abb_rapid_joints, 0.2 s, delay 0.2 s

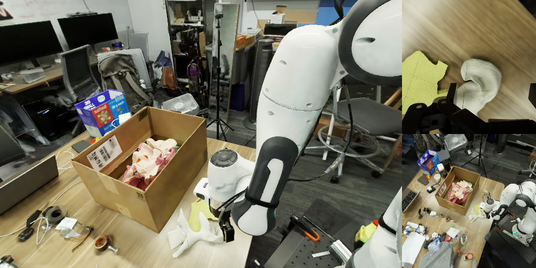R joints 9 18 5 -155 -20 173 -33, 370 127 71, 1 0 -100, -91 41 -1, 87. Camera 116 389 760, 64 -49 -60, -64 -77 -5
MoveAbsJ [9.3,18.0,4.8,-154.9,-19.7,172.8,-33.1], vmax, fine, tool0;
g_MoveTo 87.2;

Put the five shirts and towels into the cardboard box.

MoveAbsJ [15.4,29.9,-1.2,-149.5,-21.6,179.2,-30.6], vmax, fine, tool0;
g_MoveTo 83.3;
